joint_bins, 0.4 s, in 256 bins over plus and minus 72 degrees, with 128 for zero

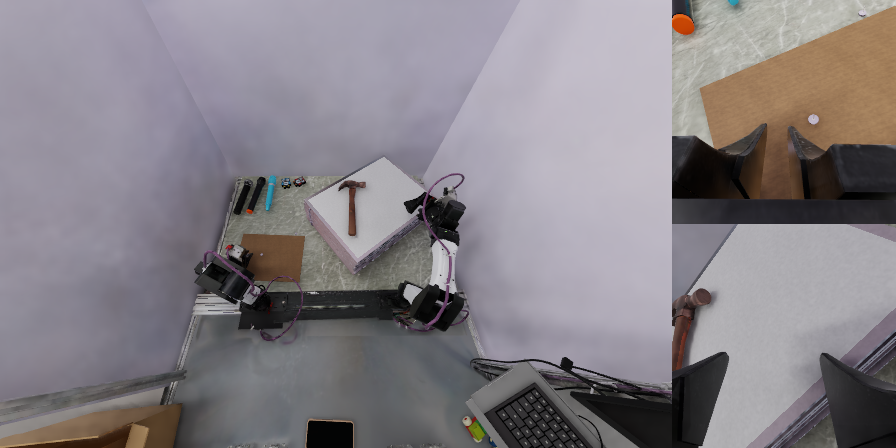R joints -24 62 51 -12 -31 21, 341 -351 252, 93 15 -33, -4 -85 -52, 87. L joints 64 80 25 -32 73 94, 216 396 53, 87 -41 -29, -46 -88 -13, 20. Camera -170 18 977, 51 -3 -86, -2 -100 3

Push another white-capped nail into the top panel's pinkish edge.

128 128 128 128 128 128 255 123 127 120 140 127 115 56
